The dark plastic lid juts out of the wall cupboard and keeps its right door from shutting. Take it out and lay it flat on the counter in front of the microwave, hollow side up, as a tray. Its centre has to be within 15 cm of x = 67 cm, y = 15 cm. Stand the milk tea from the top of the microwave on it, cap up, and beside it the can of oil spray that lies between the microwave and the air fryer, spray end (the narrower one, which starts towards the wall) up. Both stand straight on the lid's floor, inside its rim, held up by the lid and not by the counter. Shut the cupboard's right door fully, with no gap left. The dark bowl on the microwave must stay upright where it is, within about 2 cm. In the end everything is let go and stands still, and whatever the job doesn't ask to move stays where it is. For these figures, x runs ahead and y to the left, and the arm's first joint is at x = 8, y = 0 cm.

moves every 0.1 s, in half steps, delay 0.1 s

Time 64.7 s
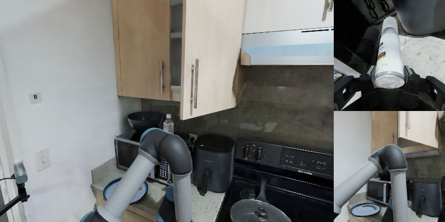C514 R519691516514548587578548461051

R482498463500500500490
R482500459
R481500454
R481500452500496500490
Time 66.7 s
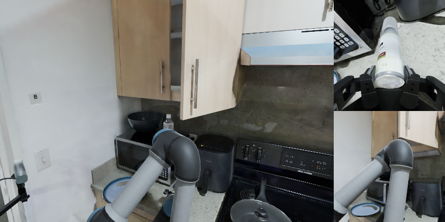C514 R513691492508548587581548466051

R495502481
R495502481
R495502483
R494504485
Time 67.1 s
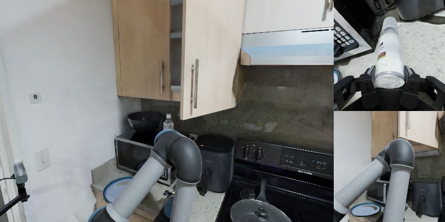C514 R513691490507548588582548467051

R494504485500498502490
R496504487
R496504487
R496506487
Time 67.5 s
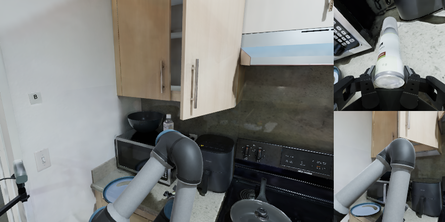C514 R513691489507548588582548468051

R494506489
R494506489
R494506489
R494506489500498502490
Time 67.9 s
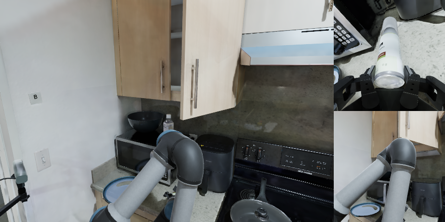C514 R513691488507547588582548468051

R494506489
R494506489
R494506489
R494506489
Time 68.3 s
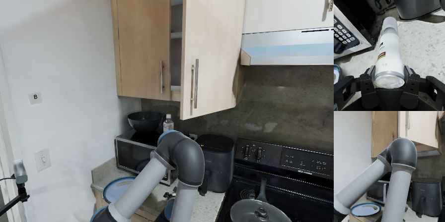C514 R513691487506547588582548469051

R495506491
R495506493
R495506495
R494506497
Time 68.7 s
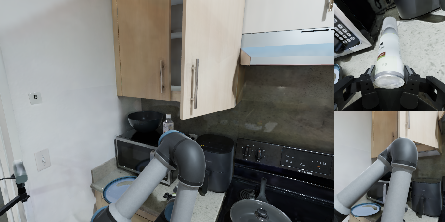C514 R513691486506547588582548469051

R494506497
R494506497
R496504497
R496502499
hold
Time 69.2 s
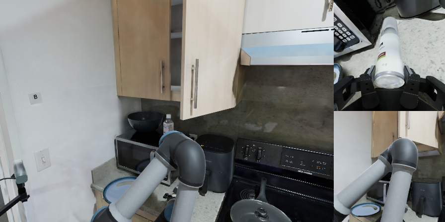C514 R512692485505548588582548469051

hold
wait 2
R502498500500498498514
R502498500500498498513
R502498500500498498513
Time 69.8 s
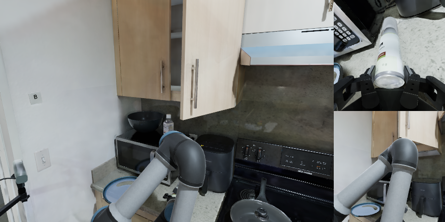C514 R512692485505548588582549469051

R502498500500500500513
R502498500500500500512
hold
hold
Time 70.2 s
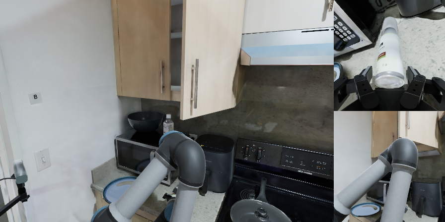C514 R512692485505548588582548469064

hold
hold
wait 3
R501490494498500500517
R500482486498500500517
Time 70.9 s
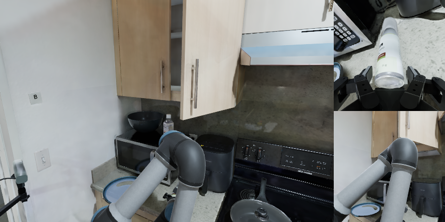C514 R512692485505548588582548469063

R499472480496500499517
R498466475496500499517
R496468475496498499507
R498472489482496499500
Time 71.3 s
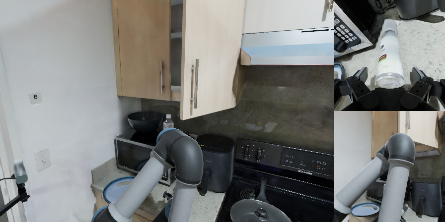C514 R513689484505549587582548468080

R501478506466492498500
R503484521452488496500
R503488531442486496500
R500492526452488496500
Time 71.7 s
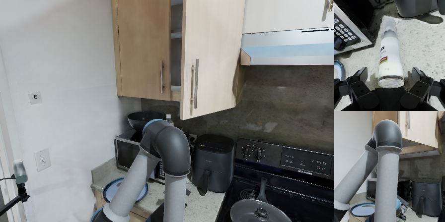C514 R513686484503558581583544465080

R501492529450488496500
R501492531450488496500
R502494527460490495500
R503494529454488496500
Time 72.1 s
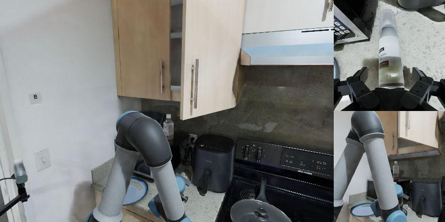C514 R514685487501574567585534461080

R503494531452488496500
R502494527460490497500
R501494529458488497500
R503494529458488495500
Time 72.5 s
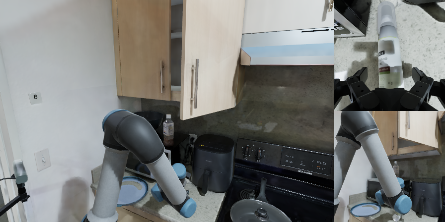C514 R515685491499585552587526459080

R504494527460488495500
R504494527458490495500
R504494525460490495500
R502496525462490498500
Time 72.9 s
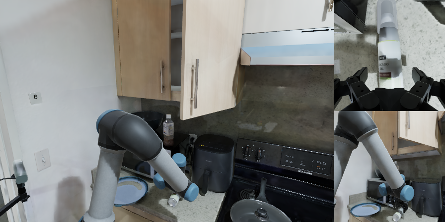C514 R516684494499593537590518459080

R500500522466492498500
R501500520468492499500
R501502518470492499500
R501502516472494497500
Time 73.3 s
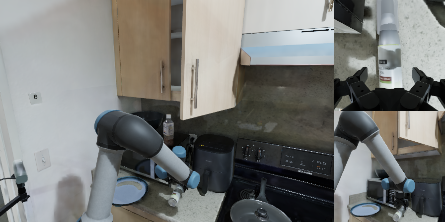C514 R516683497499597523591511460080

R502504514476494498500
R500504514478494498500
R500504512480494499500
R498504510484496499500
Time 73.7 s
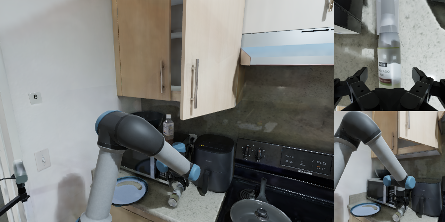C514 R517683499499599513592506461080

R500494512480496499500
R500486514476494498500
R500486512480494499500
R498490510484496499500
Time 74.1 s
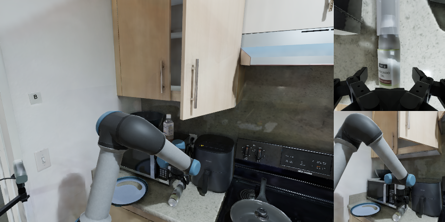C514 R517681500500600506593502463080

R497496506490498500500
R497502504494498501500
R498504502
R498506502
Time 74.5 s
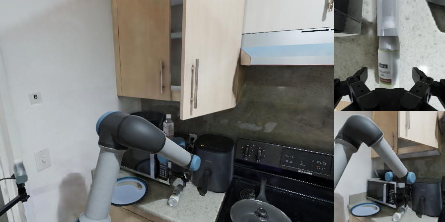C514 R517680501500600501593500464080

R498506500
R498506500
hold
hold
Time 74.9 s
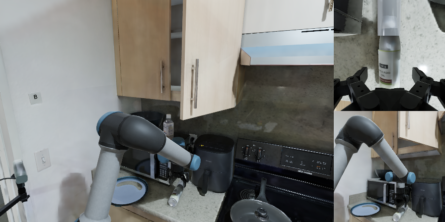C514 R517680501500600500593500464080

hold
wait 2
R500528500
R498584500
R496614497
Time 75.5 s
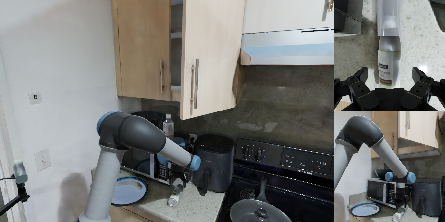C514 R517682501500600500593500464080

R496602497
R496574497
R496542497
R498522498
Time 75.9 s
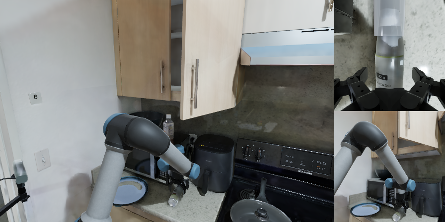C514 R517693501500600500593500464080

R498510498
hold
R500494500
R500492500
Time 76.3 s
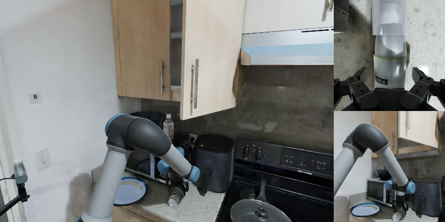C514 R517696501500600500593500464080

R500492500
R500492500
R502490502
R502492502
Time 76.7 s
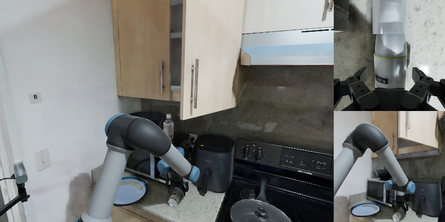C514 R516696500500600499593500464080

R502492502
R502496502
hold
hold
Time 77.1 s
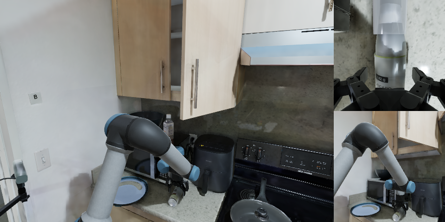C514 R517695500500600500593500464080

hold
hold
R502500500500498500460
R502500500500498500460
R500502500500498500460
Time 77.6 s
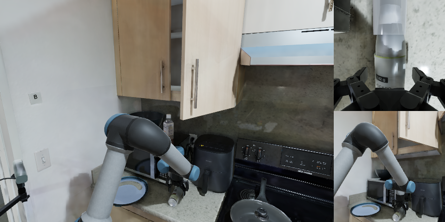C514 R517695501500600500593500464080

hold
R500502500500500500460
R500502500500500500460
R500502498500500500460
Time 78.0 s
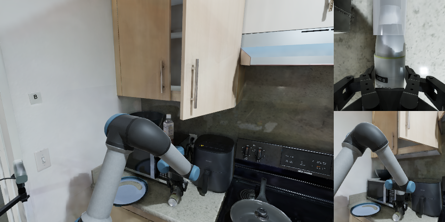C514 R517695501500600500594500465051

R500502498500500500460
R498502498500500500460
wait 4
R497492493504500499490
R493480491511500498490
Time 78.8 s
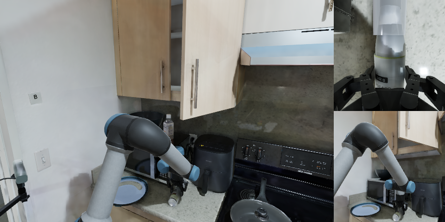C514 R517695501500600500594500465051

R492470487515502494490
R492466487515502494490
R492462489526502488490
R489458490537502486490
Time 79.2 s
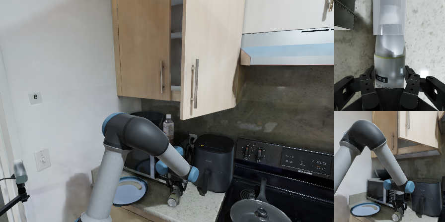C514 R516692500502600505594500465051

R491464494535500485490
R490460496543500483490
R488458496548500480490
R488456498554500479490
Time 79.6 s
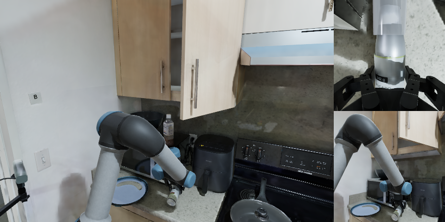C514 R515689499508598520593500464051

R486452498561502476490
R484450497563502474490
R485448495565502474490
R485446495565502474490
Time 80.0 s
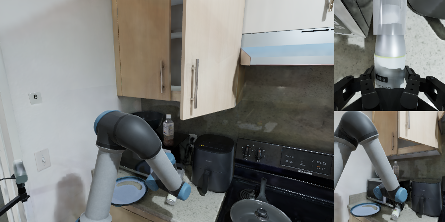C514 R513684499517589542593500464051

R485446495565500474490
R483448493565500474490
R483450493565500474490
R481450493565500474490
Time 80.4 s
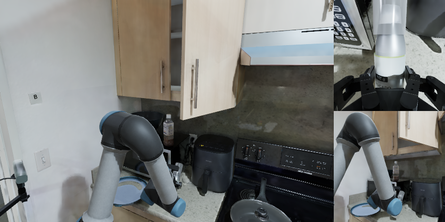C514 R511678499526572564593499463051

R481452493563502474490
R481452493563502474490
R481452491563502474490
R481452491565502474490
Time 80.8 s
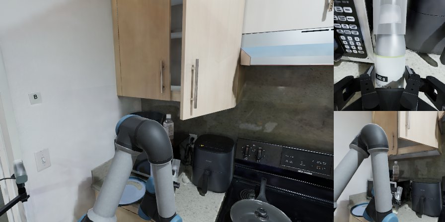C514 R510672498533549581593499463051

R481452491565500476490
R479454491565500476490
R481454491565500474490
R481454491563500474490
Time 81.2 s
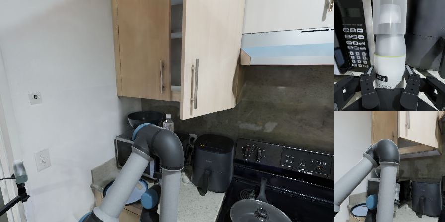C514 R507666497537522590592500462051

R481456491563500474490
R483462491554500479490
R485468493548500481490
R489478494533500487490
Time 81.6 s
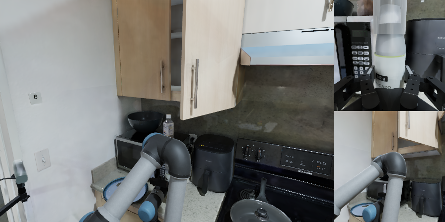C514 R505661496538494592592500462051

R492486497521500493490
R496494499511500496490
R498498500506500499490
hold
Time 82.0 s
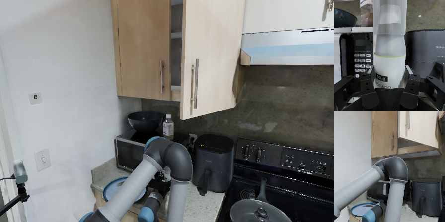C514 R504658496538483591592500461051

hold
hold
hold
hold
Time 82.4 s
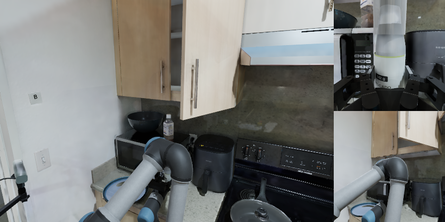C514 R504658496538482591592500461051

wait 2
R490502509
R465508529498492502490
R422520558493484503490
R370532590491474505490
R312544617487464506490
R260554631483458505490
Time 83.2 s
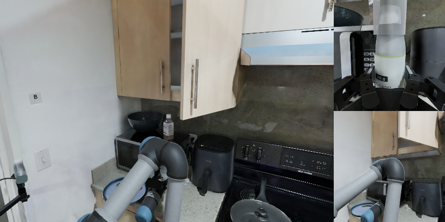C514 R496660502533484593594501467051

R300544605487464504490
R269546600485462504490
R244548588484460501490
R293538565486468502490
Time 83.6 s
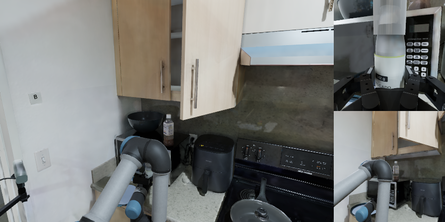C514 R470666516518490598598501482051

R270540557486466500490
R268540543486468498490
R274538532486468498490
R312530522488474498490
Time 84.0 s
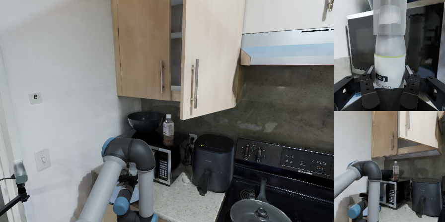C514 R443671524503496600600501497051

R369522511492482499490
R420514505494490499490
R459508503496494497490
R482504501
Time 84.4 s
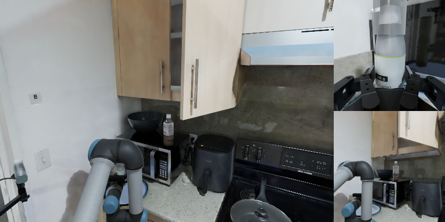C514 R424674525495500600600501505051

R492502501
hold
hold
hold
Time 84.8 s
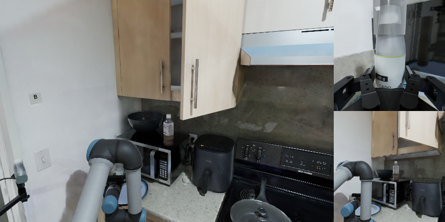C514 R423674526494501600600500506051

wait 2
R502500500
R502502500
R502504500
R502506500
R502510500
R502512500
R502510500
R502510500
R502510500
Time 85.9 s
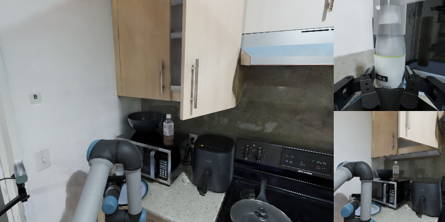C514 R422675526493501600600499507051

R502512500
R502512500
R502512500
R502512500
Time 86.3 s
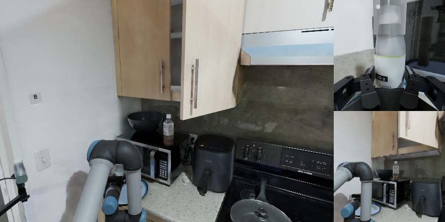C514 R422676526493501600600499507051

R502512498
R502510498
R502510498500502502534
R502508500500502502534
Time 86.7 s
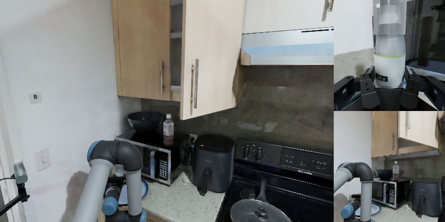C514 R422677526493501600600499507051

R502506500500502502534
R502506500500500500534
R500504500500500500531
R500504500500500500516
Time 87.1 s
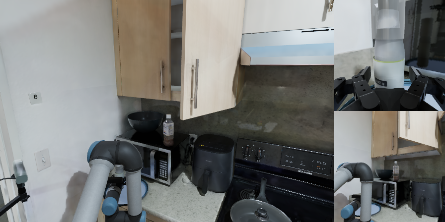C514 R422677526494500600600500506076

hold
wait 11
R504486487502500500500
R512456449506500499500
R520414404512498498500
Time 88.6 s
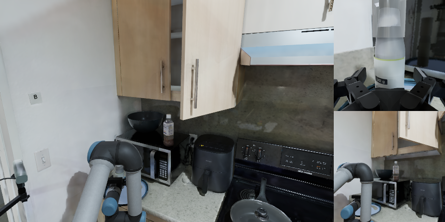C514 R423677525494500600600500506085

R525376360517498495500
R522360340519498495500
R518372355517498495500
R511406394513498496500
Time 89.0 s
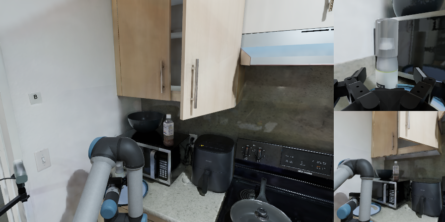C514 R425665511493495600600498507085

R507440434509498497500
R504466464
R501482482
R502490490
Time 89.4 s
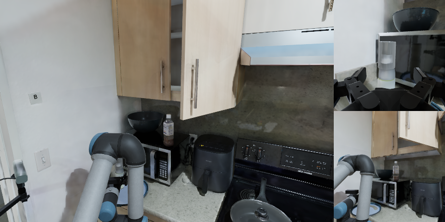C514 R426657501492491599600497507085

R501494496
R500496498
hold
hold
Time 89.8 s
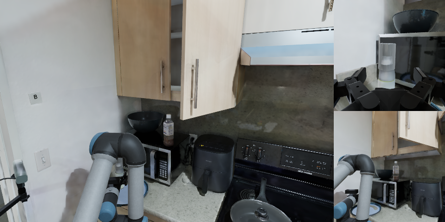C514 R426656501492490599600497508085

hold
R507496505502502500500
R530486517504504503500
R565466537509508508500
R610442557514512510500
R660416573522518516500
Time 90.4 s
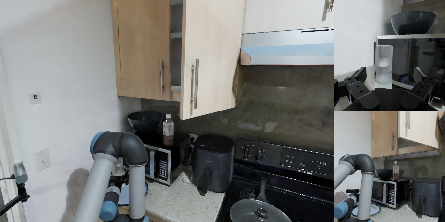C514 R430654502494488599600498506085

R712388581528522517500
R678406566522518514500
R713388559526520512500
R752366546529520511500
